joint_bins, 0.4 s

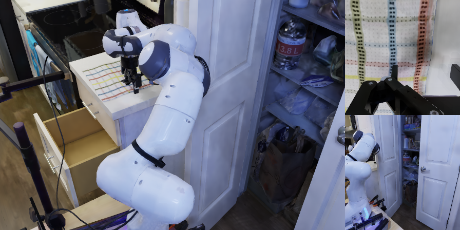R joints 27 51 55 -80 -41 110 -92, 648 -301 17, -1 2 -100, -100 3 1, 75. Camera -499 248 877, 65 -43 -63, -55 -83 0

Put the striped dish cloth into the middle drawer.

128 130 127 128 127 130 128 218
